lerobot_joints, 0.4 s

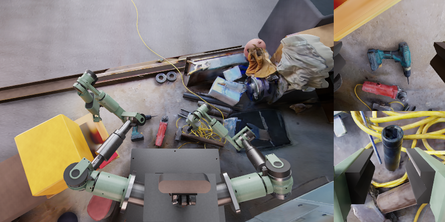R joints 136 -89 -121 -71 28 100 91, 423 -146 80, 8 -2 -100, -70 -71 -5, 31. L joints 10 108 -134 -102 81 141 -31, 405 465 409, 0 3 -100, 100 2 0, 75. Camera 2 56 1491, 36 0 -93, 1 -100 1
{"right_j1.pos": 136.2, "right_j2.pos": -88.6, "right_j3.pos": -121.1, "right_j4.pos": -71.0, "right_j5.pos": 27.8, "right_j6.pos": 100.2, "right_j7.pos": 90.8, "right_grip.pos": 41, "left_j1.pos": 10.0, "left_j2.pos": 108.1, "left_j3.pos": -134.4, "left_j4.pos": -102.0, "left_j5.pos": 81.4, "left_j6.pos": 141.5, "left_j7.pos": -30.7, "left_grip.pos": 100}

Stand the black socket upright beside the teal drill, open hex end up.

{"right_j1.pos": 136.0, "right_j2.pos": -88.8, "right_j3.pos": -121.6, "right_j4.pos": -69.0, "right_j5.pos": 27.7, "right_j6.pos": 98.3, "right_j7.pos": 90.5, "right_grip.pos": 43, "left_j1.pos": 10.0, "left_j2.pos": 108.1, "left_j3.pos": -134.4, "left_j4.pos": -102.0, "left_j5.pos": 81.4, "left_j6.pos": 141.5, "left_j7.pos": -30.7, "left_grip.pos": 100}
